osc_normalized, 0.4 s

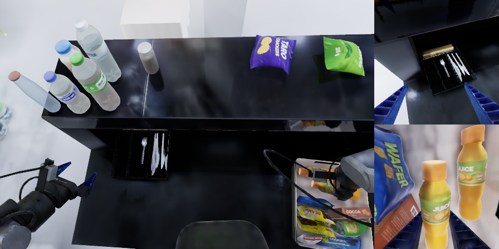R 256 -501 78, -13 -4 -99, 94 -31 -11, 45. L 340 408 313, 75 -33 -57, -39 -92 1, 103. Camera 141 -10 1099, 39 7 -92, -4 -100 -9

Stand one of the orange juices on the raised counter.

[0.011, 0.002, 0.047, 0.000, 0.000, 0.000, 0.43, 0.000, 0.000, 0.000, 0.000, 0.000, 0.000, -1.00]
